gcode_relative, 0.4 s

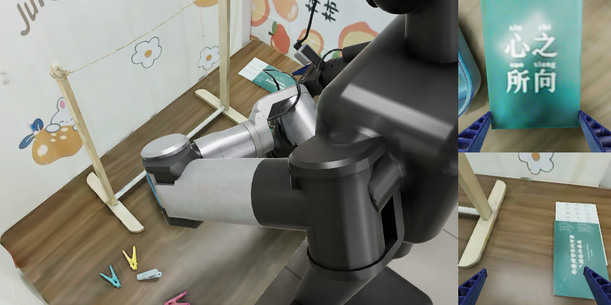R 338 -223 106, 79 11 -60, 15 -99 2, 103. L 196 0 90, 21 -16 -97, -63 -77 -1, 93. Camera -40 459 929, 36 -41 -84, -76 -65 0

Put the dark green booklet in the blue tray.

T2 G91 G1 X43.2 Y22.9 Z5.9 A0.0 B-0.2 C34.2 S70.4
